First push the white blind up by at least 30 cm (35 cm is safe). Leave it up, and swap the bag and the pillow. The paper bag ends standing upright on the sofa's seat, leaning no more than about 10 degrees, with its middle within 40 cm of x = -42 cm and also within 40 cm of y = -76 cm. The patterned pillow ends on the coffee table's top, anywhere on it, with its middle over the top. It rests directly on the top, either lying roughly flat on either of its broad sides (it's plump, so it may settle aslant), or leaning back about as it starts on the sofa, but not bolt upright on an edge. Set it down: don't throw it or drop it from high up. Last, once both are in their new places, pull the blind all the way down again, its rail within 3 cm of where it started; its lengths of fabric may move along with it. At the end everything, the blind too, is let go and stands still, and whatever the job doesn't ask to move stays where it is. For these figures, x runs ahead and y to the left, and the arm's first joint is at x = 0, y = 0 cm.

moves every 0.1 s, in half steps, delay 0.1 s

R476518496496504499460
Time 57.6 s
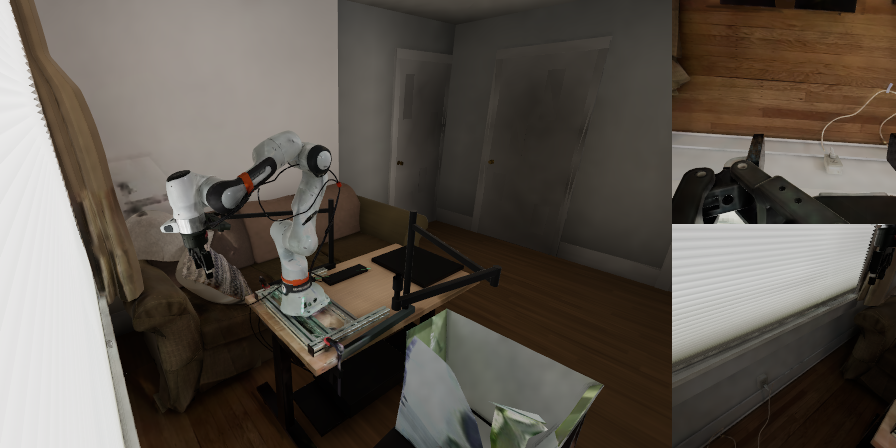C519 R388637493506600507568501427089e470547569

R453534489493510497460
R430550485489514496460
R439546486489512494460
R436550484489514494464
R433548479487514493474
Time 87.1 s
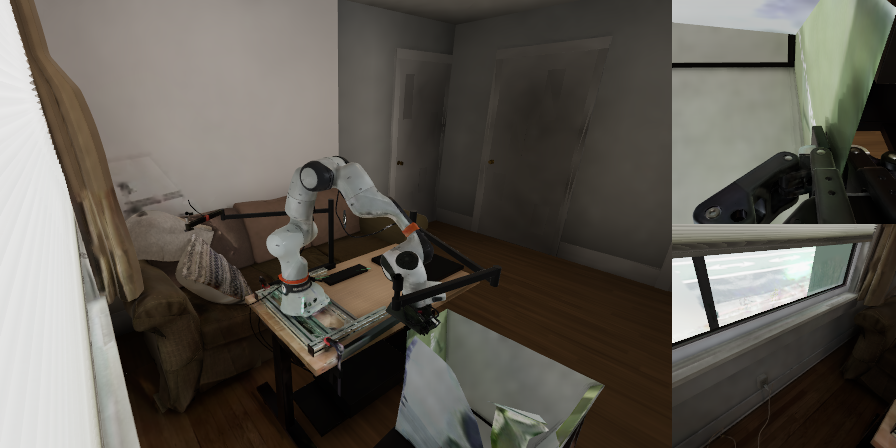C519 R581690493532592524440500580007e490557536

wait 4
R500476500
R500452500
R485430493
R466416487502502500494
R437430476502506502494
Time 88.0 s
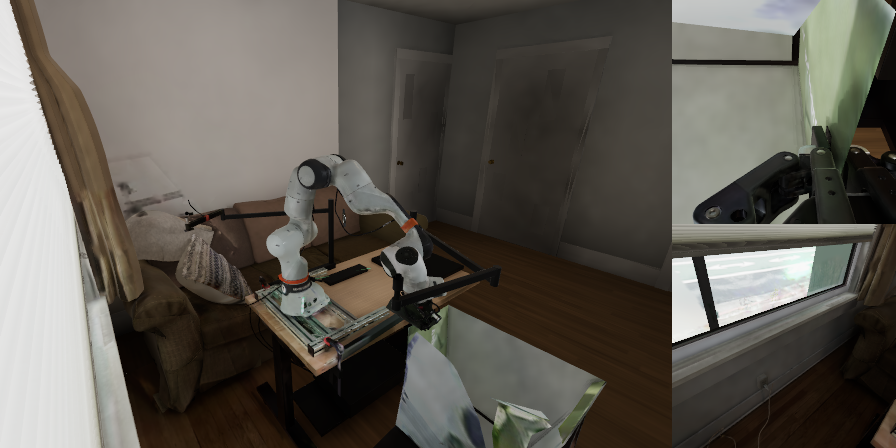C519 R582684492534591524439502579007e487555537

R415448468504508503494
R401468465503510505494
R417482474503508505494
R419486475502506502494
R417484474502504502494
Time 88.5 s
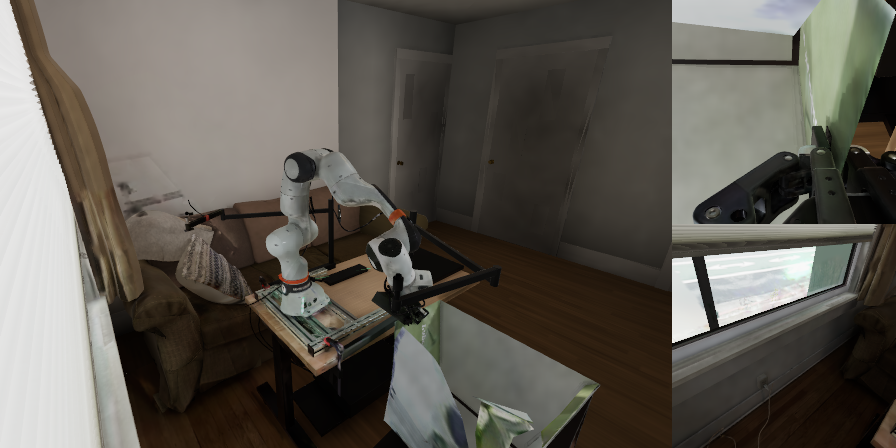C519 R568676486536590523445501583007e476550541

R410482471500504502494
R425482476
R421480475500504502494
R419480475500504500494
R410478471502506500494
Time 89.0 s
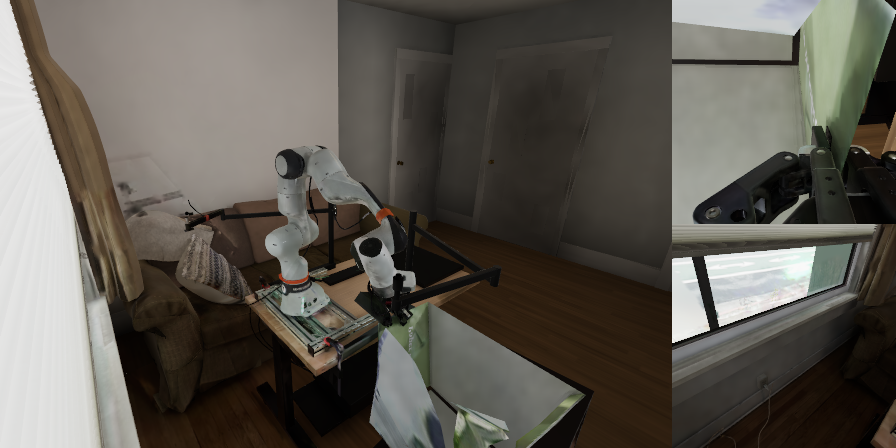C519 R554674481537590521449501586007e469548543

R423482475
R421480475500504502494
R417480474500504502494
R410480473500506502494
R425482478
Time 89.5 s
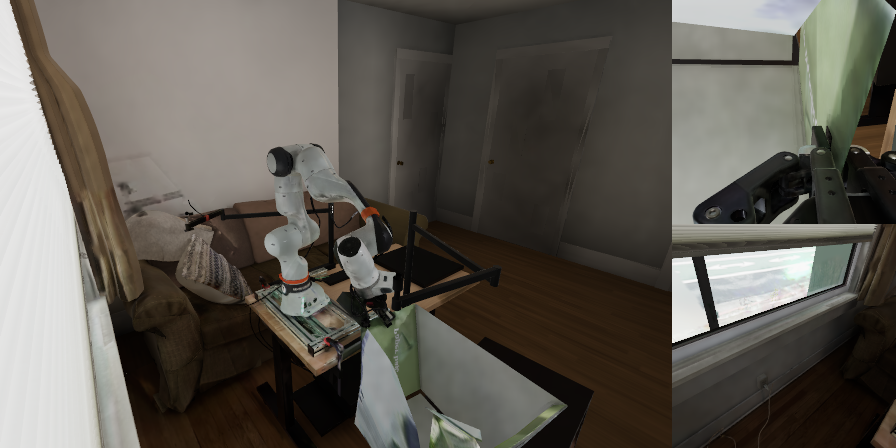C519 R541672476539590520453501588007e463547545

R421480479500506502494
R417480478500506502494
R407478474500508502494
R423480479
R421480479500506502494
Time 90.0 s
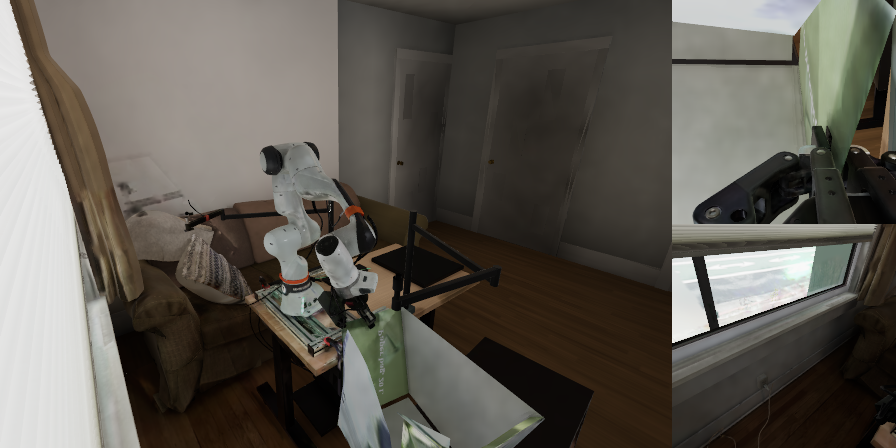C519 R527669471540590518458501591007e456546549

R419478478498506502494
R409478477498508502494
R423480479498506502494
R420478481500508502494
R416476480500508502494
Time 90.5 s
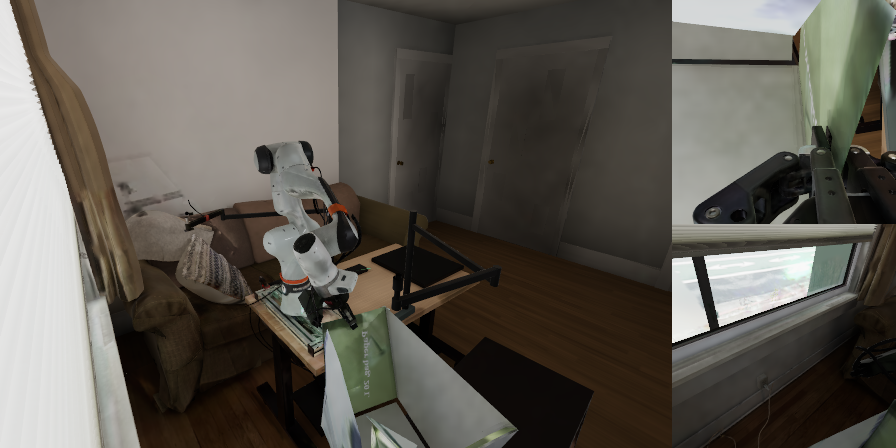C519 R512667467541590514464501593007e450545553

R406474478500510502494
R422476481500508502494
R418474482498508502494
R416472484498508502494
R406470482497510504494
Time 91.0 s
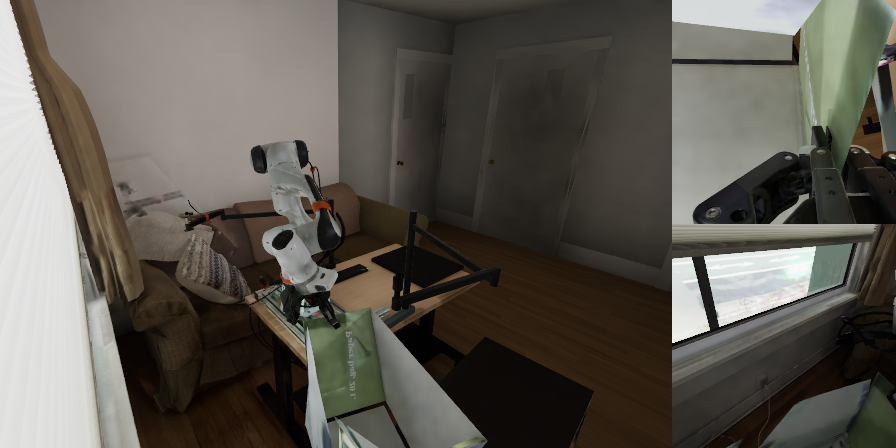C519 R499664464542590512470502595007e446546557

R419474485500508502494
R417470486498510502494
R415468488497510504494
R405464488497512504494
R420468491499510504494
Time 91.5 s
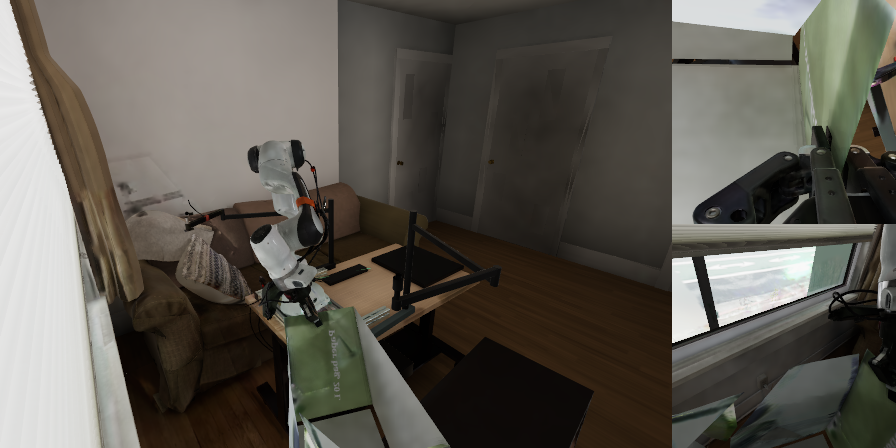C519 R483660461543590507478503597007e442546563

R420462493500510502494
R416456494500510502494
R406450492499512504494
R420456491499510504494
R409434497500514502494
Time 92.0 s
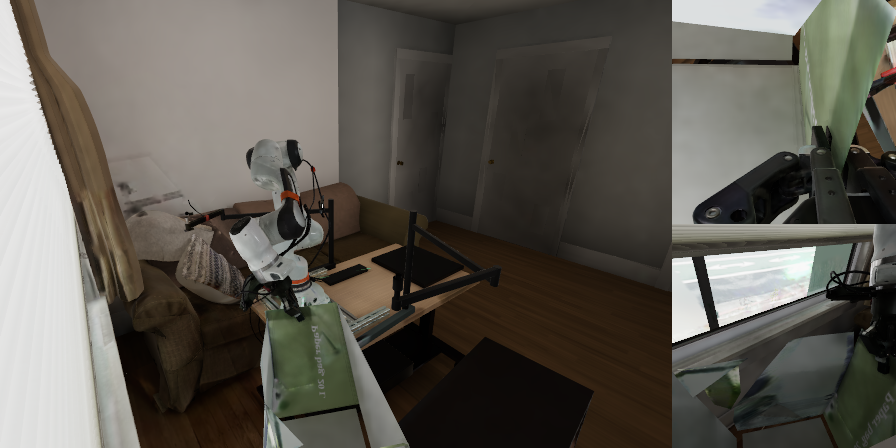C519 R471655461544590504483504598007e439548569

R397414505500516502494
R399382516498516500494
R408358525494516497494
R436342539493514497494
R458336549493514497494
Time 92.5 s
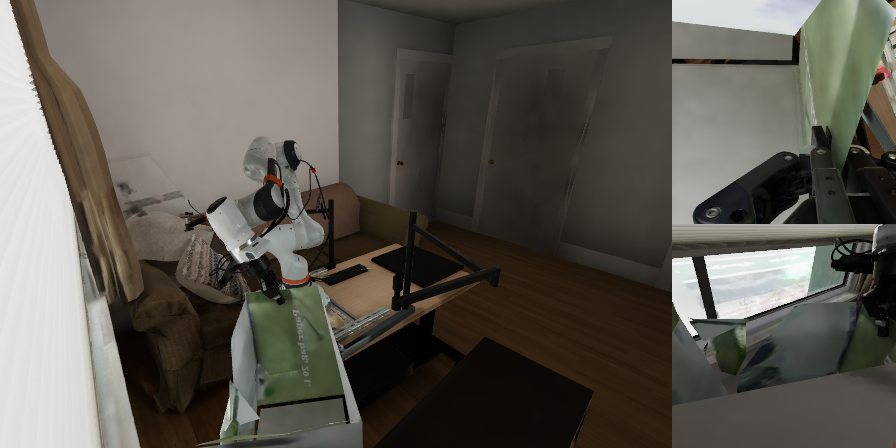C519 R456637465548588498490508599007e436552583

R476338561496520501494
R487344569499524504494
R494352576505534507494
R499358581509540508494
R505362582511548508494
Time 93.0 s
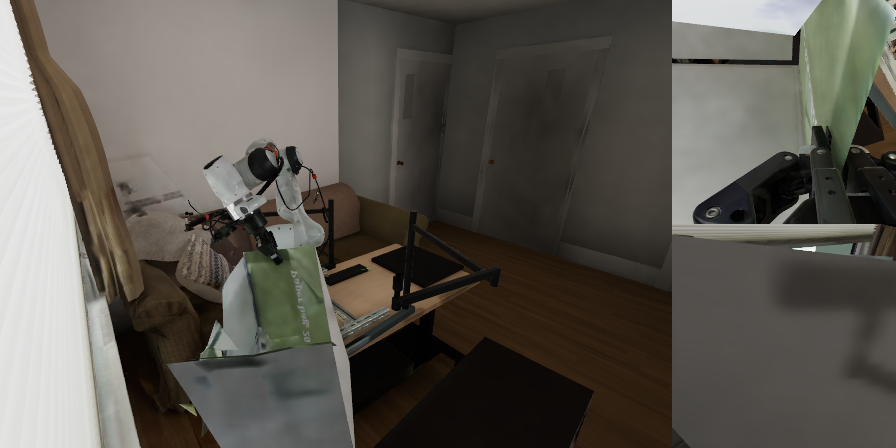C519 R457609478550586491502509600007e437561603

R511364581511554508494
R520368575511560506494
R525372570511562504494
R526380556509564504494
R526386546509564504494
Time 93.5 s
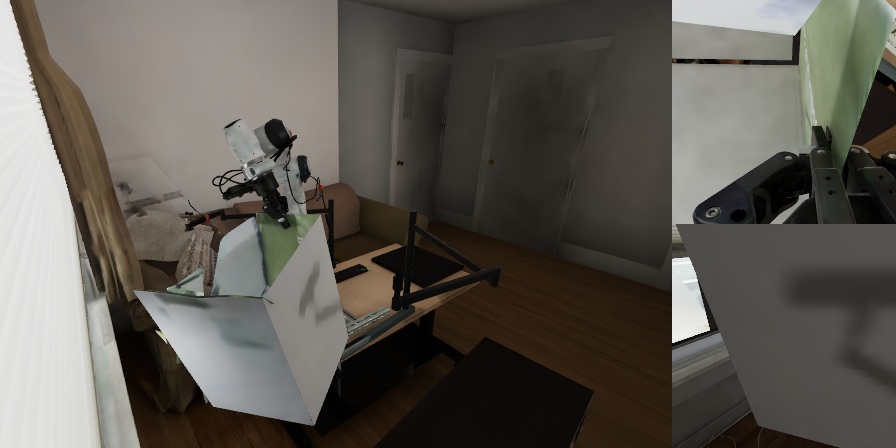C519 R461589493544588482530505595007e444570616

R525392531508566501494
R525394521508566501494
R524396511506566501494
R524396504506564499494
R525396497504564499494
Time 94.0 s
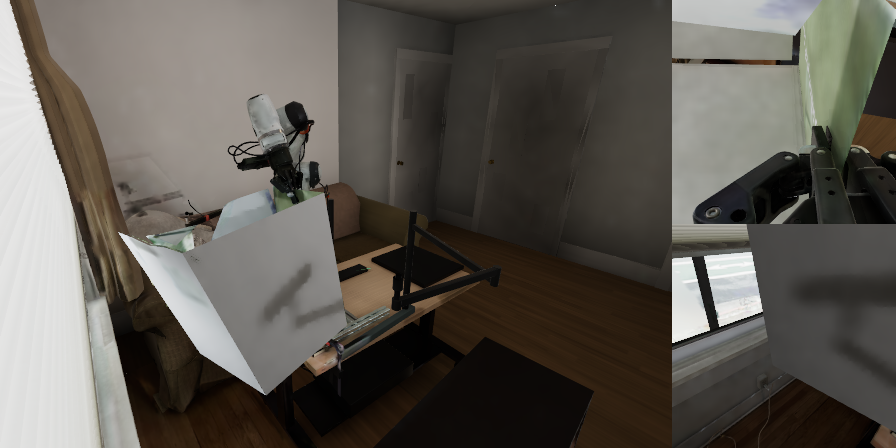C519 R468572500535589469562503579007e455575621

R524394490504564499494
R523394484502566498494
R523392478502566498494
R520392471503566496494
R518392469505564497494
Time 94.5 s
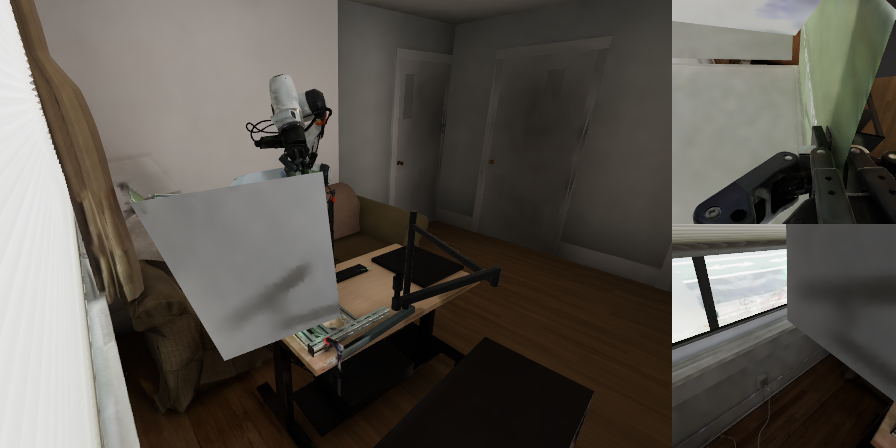C519 R475556502523587457586503551007e466574619

R513390466505564497494
R506388467505564497494
R496386467502564500494
R486386469502564502494
R468386474500564508494
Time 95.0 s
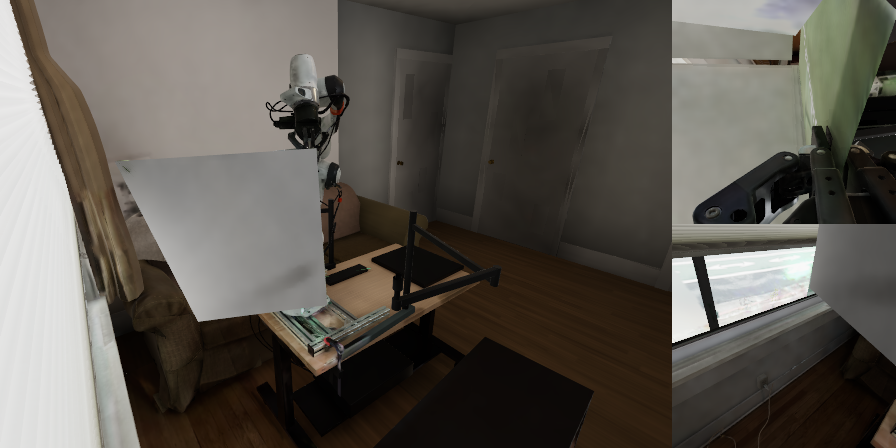C519 R480540500508586450598501518007e477569612

R456386475502566513494
R443388481501566515494
R434388483501564516494
R422390491501564518494
R415394496501562518494
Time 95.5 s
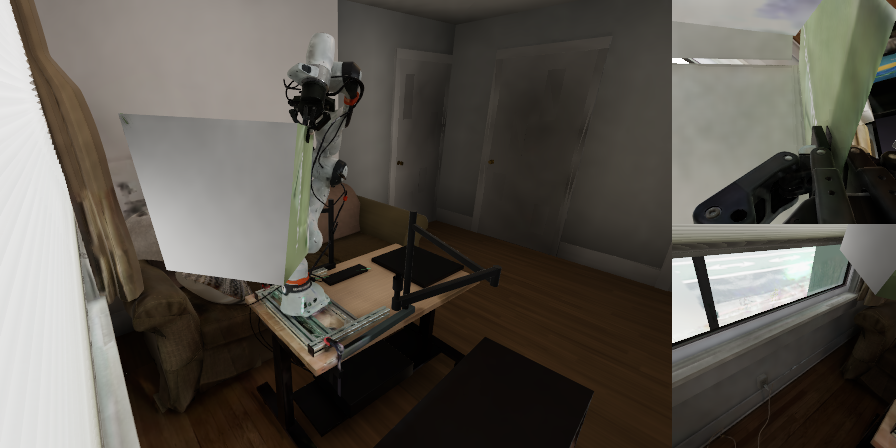C519 R475524500483585450598510483007e484563599

R409400507501564516494
R406406515501564515494
R425428508500548510494
R445448498499530504494
R463464489498518500494
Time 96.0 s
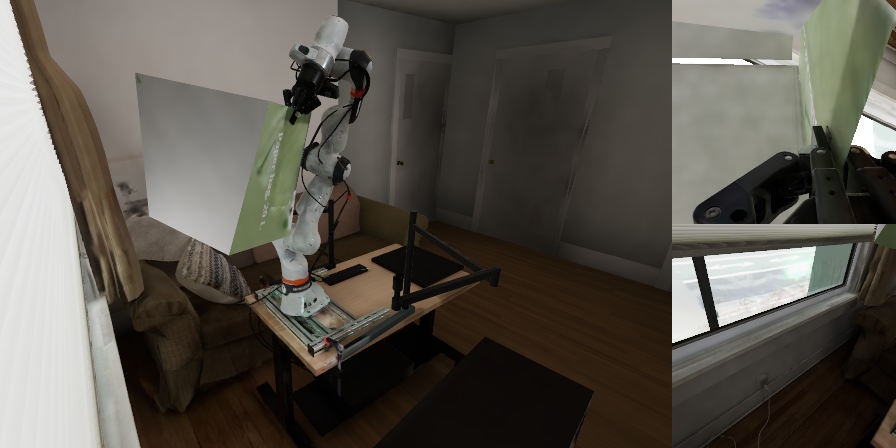C519 R464512504459582460586521454007e487557586

R469474490498512498494
R474478489498512498494
R474480489498512500494
R478482488498508500494
R484484489
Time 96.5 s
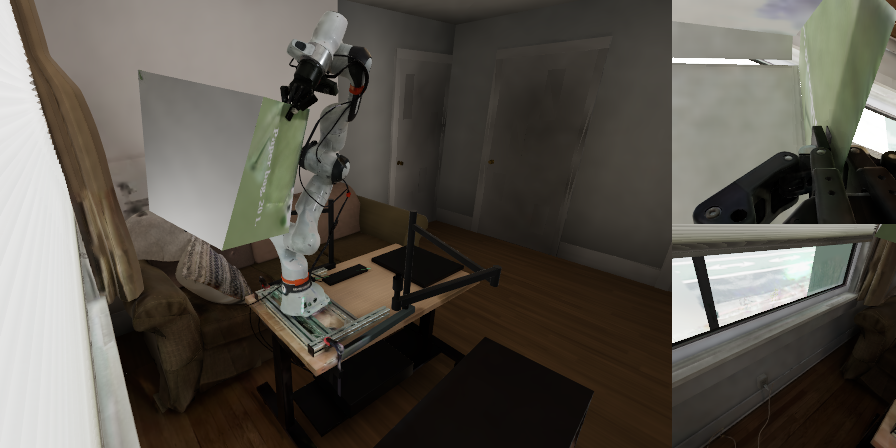C519 R461509504457582462584520449007e485555582

R493490495
R498494500
R503498505
R505500505
R503502505
